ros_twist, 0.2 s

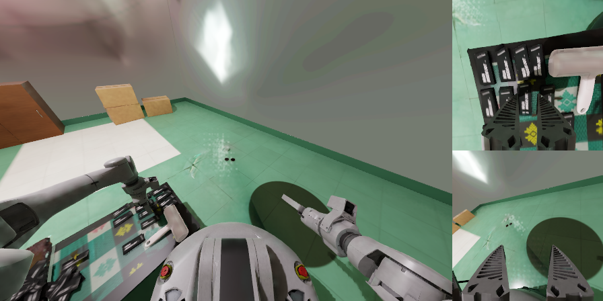R 343 -278 223, 78 -1 -62, -32 -86 -39, 119. L 429 465 39, 1 2 -100, -80 -59 -2, 47. Base. Camera 40 28 733, 81 0 -59, 0 -100 0

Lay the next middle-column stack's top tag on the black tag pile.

right_twist: {linear: {x: 0.000, y: 0.000, z: 0.000}, angular: {x: 0.00, y: 0.00, z: 0.00}}
right_gripper: {position: 0.119}
left_twist: {linear: {x: 0.040, y: 0.015, z: 0.008}, angular: {x: -0.01, y: -0.04, z: 0.01}}
left_gripper: {position: 0.048}
cmd_vel: {linear: {x: 0.000, y: 0.000}, angular: {z: 0.00}}
